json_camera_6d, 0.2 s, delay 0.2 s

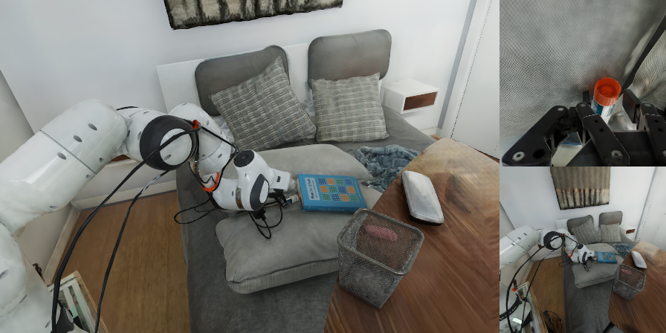R 133 135 1147, 45 47 76, -45 -62 64, 43. Camera 404, -7 -85 -52
{"arm": {"position": [0.133, 0.135, 1.147], "rotation": [-0.771, 0.633, 0.065, -0.453, -0.617, 0.644], "gripper": 0.043}}

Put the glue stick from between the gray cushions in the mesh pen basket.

{"arm": {"position": [0.134, 0.136, 1.146], "rotation": [-0.773, 0.631, 0.066, -0.451, -0.620, 0.643], "gripper": 0.002}}
